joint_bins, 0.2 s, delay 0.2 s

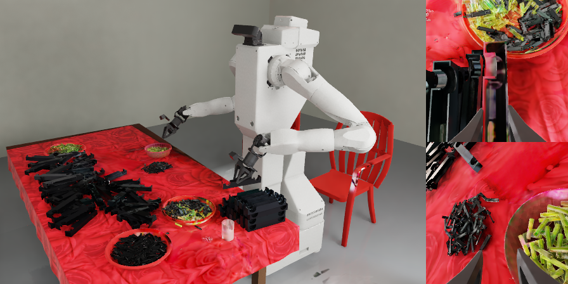R joints 43 -26 -36 110 -55 -38 19, 342 -541 138, 80 18 -58, -12 -89 -44, 33. L joints -25 56 -18 -134 69 38 -43, 362 236 152, 59 -11 -80, -21 -98 -2, 22. Camera 1347 1508 926, -52 -78 -34, -83 56 0

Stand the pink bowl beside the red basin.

128 124 124 119 128 127 132 92 130 132 124 128 131 124 126 0
